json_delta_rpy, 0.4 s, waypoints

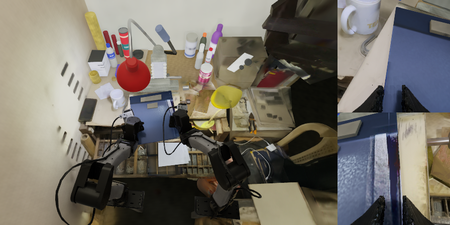R 432 6 14, 80 27 -53, 19 -96 -21, 20. L 377 234 16, 84 23 -49, 36 -91 19, 21. Camera -92 11 854, 54 3 -84, 9 -100 2

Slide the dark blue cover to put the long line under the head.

{"right": {"position": {"x": 11.8, "y": 6.8, "z": -12.4}, "rotation": {"roll": 0.2, "pitch": 2.6, "yaw": 2.7}}, "left": {"position": {"x": 19.2, "y": -23.9, "z": -22.2}, "rotation": {"roll": -3.1, "pitch": 4.7, "yaw": -8.3}, "grip": 0.21}}
